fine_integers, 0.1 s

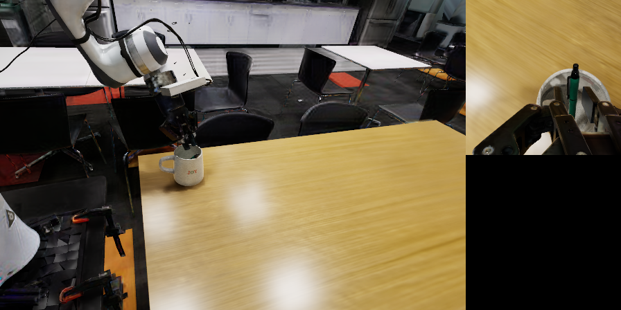R 471 176 131, 30 -49 -82, -86 -52 -1, 27. Camera 325 -471 579, 33 74 -59, 93 -36 9
47123,17568,13121,23892,-13574,7657,2728

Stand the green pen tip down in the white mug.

45937,18346,18455,25184,-13998,5538,6818
